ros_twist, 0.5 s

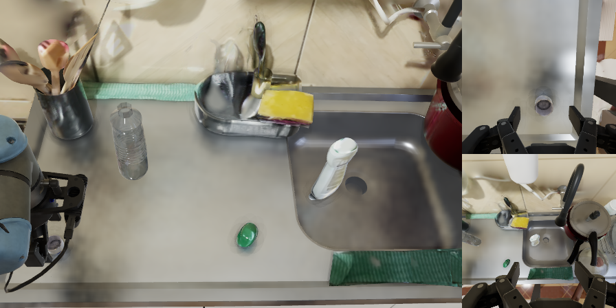R 375 -372 517, 48 0 -88, 0 -100 -1, 88. L 346 248 50, 0 0 -100, -100 0 0, 79. Camera -10 -26 830, 58 -7 -81, -3 -100 6

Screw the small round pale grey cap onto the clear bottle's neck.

right_twist: {linear: {x: 0.000, y: 0.000, z: 0.000}, angular: {x: 0.00, y: 0.00, z: 0.00}}
right_gripper: {position: 0.088}
left_twist: {linear: {x: 0.000, y: 0.000, z: -0.033}, angular: {x: 0.00, y: 0.00, z: 0.00}}
left_gripper: {position: 0.060}
